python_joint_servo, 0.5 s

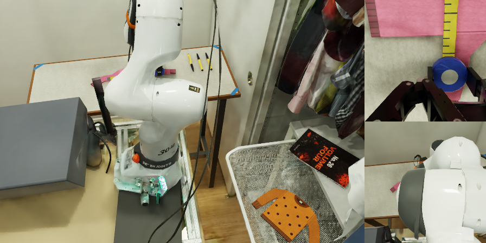R joints 82 34 8 -124 -15 158 97, 554 21 -14, -1 0 -100, 99 11 -1, 48. Camera -564 -47 932, 65 -2 -76, -3 -100 0
arm.servo_j([1.432, 0.586, 0.147, -2.173, -0.256, 2.750, 1.694])
arm.gripper.move(0.048)

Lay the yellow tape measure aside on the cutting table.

arm.servo_j([1.443, 0.614, 0.182, -1.981, -0.230, 2.580, 1.690])
arm.gripper.move(0.008)
